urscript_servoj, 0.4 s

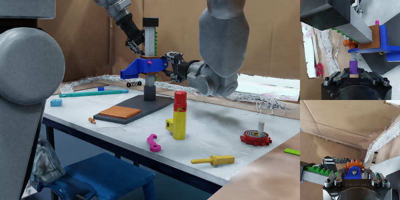R joints -6 60 -73 54 128 -14 -57, 547 25 136, 32 95 0, 26 -8 -96, 48. L joints -48 -61 119 -91 -44 1 6, 572 99 134, 38 -40 -83, -82 27 -51, 20. Camera -270 -672 272, 71 66 -24, 68 -73 1
servoj([-0.1037, 1.0386, -1.2683, 0.9378, 2.2414, -0.2388, -0.9895]) # right
rq_move(133) # right
servoj([-0.8427, -1.0672, 2.0821, -1.5832, -0.7655, 0.0255, 0.1015]) # left
rq_move(205) # left

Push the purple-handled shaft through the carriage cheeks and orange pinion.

rq_move(235) # right
servoj([-0.8394, -1.0813, 2.0719, -1.5966, -0.7782, 0.0491, 0.0905]) # left
rq_move(255) # left
